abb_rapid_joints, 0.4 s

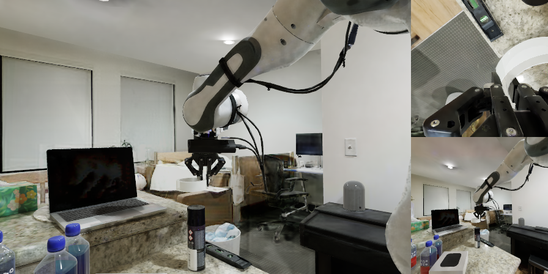R joints -19 2 5 -119 -12 139 34, 612 -166 228, 27 -21 -94, 61 79 0, 14. Camera 23 399 365, 72 -70 1, -70 -72 -1
MoveAbsJ [-18.5,1.7,5.4,-118.8,-12.4,138.7,33.6], vmax, fine, tool0;
g_MoveTo 14.2;

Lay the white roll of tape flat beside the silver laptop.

MoveAbsJ [-18.9,16.5,5.5,-100.8,-11.2,136.7,26.5], vmax, fine, tool0;
g_MoveTo 0.2;
